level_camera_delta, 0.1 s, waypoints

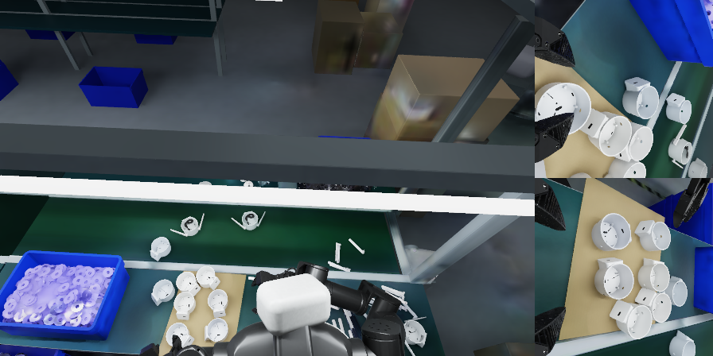R -41 1217 341, -66 75 -5, -5 2 100, 92. L -374 1268 190, -30 68 67, 87 -9 48, 59. Camera 1383, 2 77 63, 100 -2 0

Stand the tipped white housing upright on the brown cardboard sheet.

R501500500500500500500 L503452489499500500533
